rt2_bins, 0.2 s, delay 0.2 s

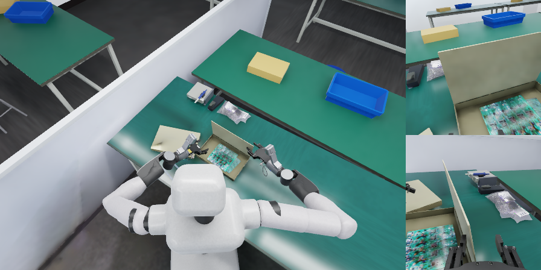R 427 -306 159, 84 50 -24, 52 -85 6, 46. L 475 -20 118, 55 -72 -43, -81 -58 -7, 70. Camera -154 14 1256, 53 -3 -85, -5 -100 0

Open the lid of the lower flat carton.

0 133 124 126 132 133 128 92 127 128 127 128 128 128 0
